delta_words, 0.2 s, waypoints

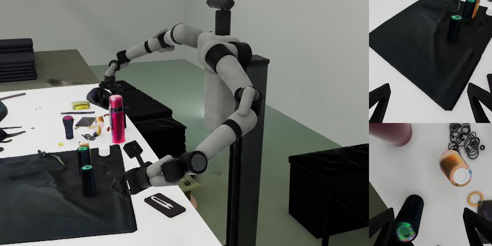R -390 657 2124, -3 97 -22, -99 0 13, 80. L -180 605 1144, -68 43 59, 65 0 76, 89. Base. Camera 824, 0 34 94, 100 0 0

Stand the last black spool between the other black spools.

R right 29 down 5 away 38 tipaway 2 cw 2 open 1 L right 0 tipaway 0 open 1 B500500500
